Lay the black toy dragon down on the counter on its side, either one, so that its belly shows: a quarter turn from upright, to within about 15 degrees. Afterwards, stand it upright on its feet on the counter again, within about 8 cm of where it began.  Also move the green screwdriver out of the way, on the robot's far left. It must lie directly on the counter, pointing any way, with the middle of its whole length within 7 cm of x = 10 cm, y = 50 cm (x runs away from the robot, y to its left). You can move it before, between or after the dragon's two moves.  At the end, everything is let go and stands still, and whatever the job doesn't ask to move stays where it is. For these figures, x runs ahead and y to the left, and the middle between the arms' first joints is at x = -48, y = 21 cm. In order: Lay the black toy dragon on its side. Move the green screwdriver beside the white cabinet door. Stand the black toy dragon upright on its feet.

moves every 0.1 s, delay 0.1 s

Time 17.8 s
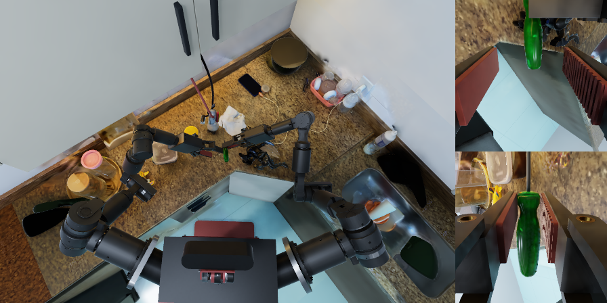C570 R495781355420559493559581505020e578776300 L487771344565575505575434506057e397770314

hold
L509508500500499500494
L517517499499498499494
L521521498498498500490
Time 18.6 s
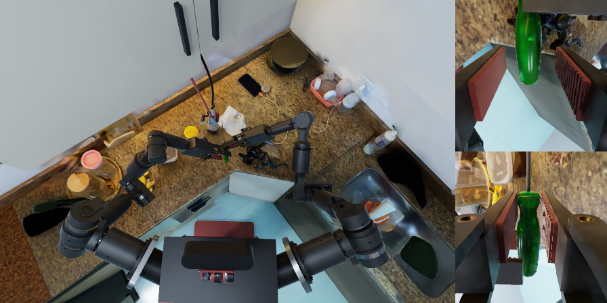C570 R495781355420559493559581505020e578776300 L497780344566575506575434510044e396773311

L502503500500500500460
L500500500500500500470
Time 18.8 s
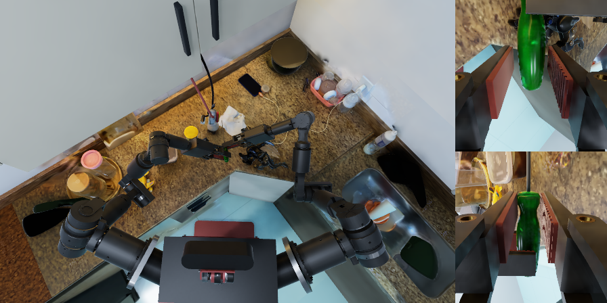C570 R495781355420559493559581505020e578776300 L498782344566575506575434510026e395773310

L500500500500500500480
L500500500500500500480
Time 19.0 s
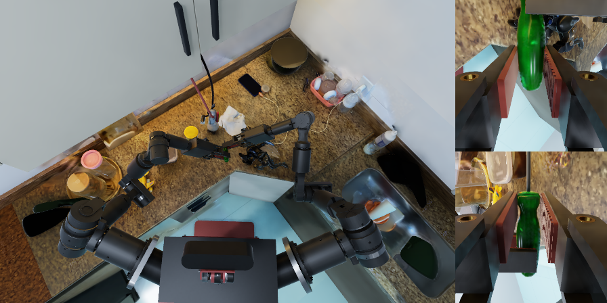C570 R495781355420559493559581505020e578776300 L498782344566575506575434510021e395773310

L500500500500500500480
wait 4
R500500500500500500525
R500500500500500500525
R500500500500500500523
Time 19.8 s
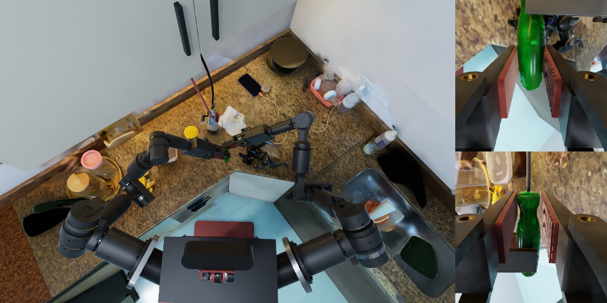C570 R495781355420559493559581505029e578776300 L498782344566575506575434510021e395773310

R500500500500500500507
hold
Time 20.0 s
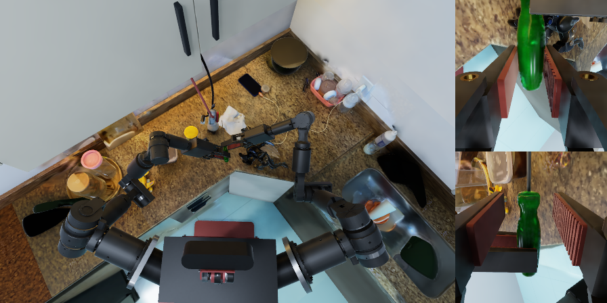C570 R495781355420559493559581505043e578776300 L498782344566575506575434510021e395773310

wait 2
R511492501500500500505
R522484502500500500505
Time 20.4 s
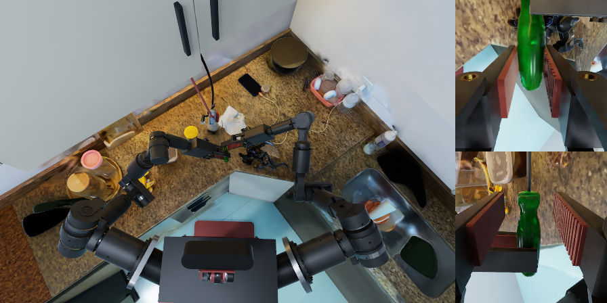C570 R496780355420559493559581505043e579776301 L498782344566575506575434510021e395773310

R532488509503499501510 L490500497501504503490
R537495515505498502508 L480501494503509505490e484489515
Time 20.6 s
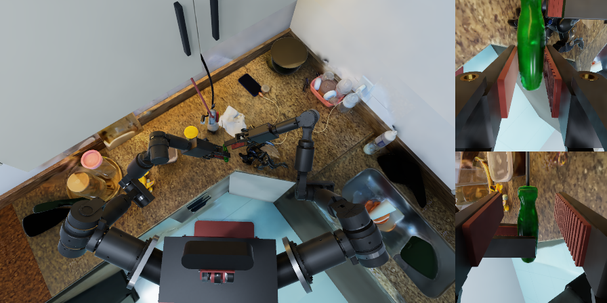C570 R501777356419559493558581506046e581775303 L497782343565576505575435509021e394773311

R546505522509497503510 L465502491505514509490e478485520
R553512526512495503507 L452504488506518512490
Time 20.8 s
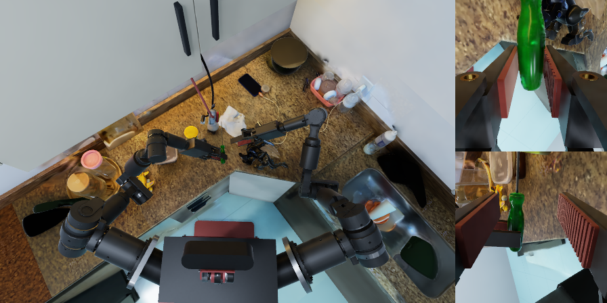C570 R511777360418557495556582515053e588776304 L490783341560580501580440498021e391770315

R560514526513495503505 L443503485507522515490
R563511524514495503500 L437503484509525516490
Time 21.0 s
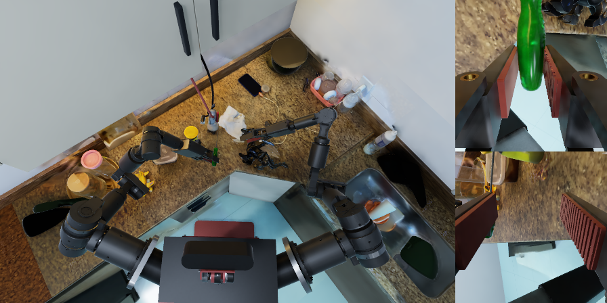C570 R520779364417556496554581523056e594776305 L481784339554584497583446486021e387767318

R563510523515494504500 L435503484509526517490
R562511522515494504500 L435503484509525517490
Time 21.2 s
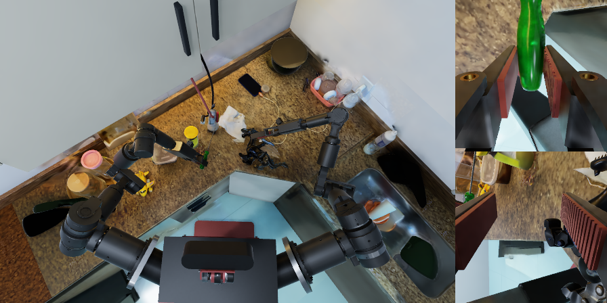C570 R535781370415553499549578539056e604776305 L465785334540591493583461461021e383762322

R555517511513496503500 L435499493508521517490e489485512
R547522501511497503500 L434497501508517517490e488483512
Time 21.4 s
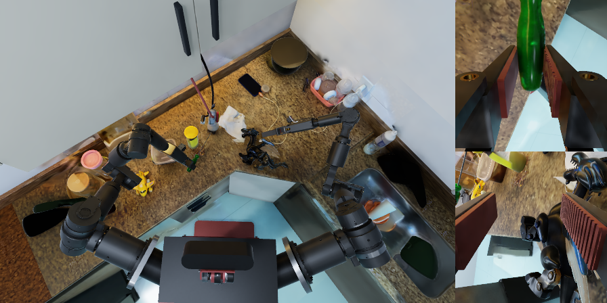C570 R545783372414552501546576547056e610776304 L455785332530595493581471448021e380760325

R532521494508497502500 L439491518508507516490
R521519492505499502500 L443486532508498515490
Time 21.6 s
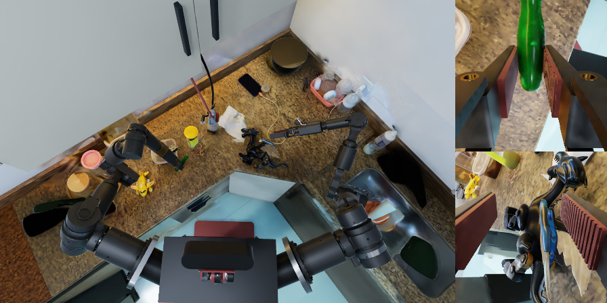C570 R554789371413550502543572554056e616777300 L438783335516599498577486438021e377755328

R510510494 L451491545507498512490
R504504497 L457498551505500510490e469474508
